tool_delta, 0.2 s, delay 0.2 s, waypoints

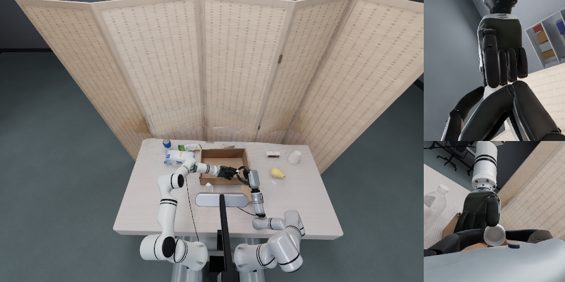R 150 966 515, -91 8 40, 26 -64 73, 25, tips 2 103 112, -14 123 141, -18 80 87, -32 84 75, -49 86 65. L 149 970 514, 88 -46 -15, 47 74 48, 26, tips 16 95 116, 41 119 142, 31 82 79, 47 86 69, 60 82 57. Camera 1229, -1 78 62, 100 1 0

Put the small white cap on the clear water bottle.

R500500500500500500525t498497507i500508502 L498501498500500500474i500500500
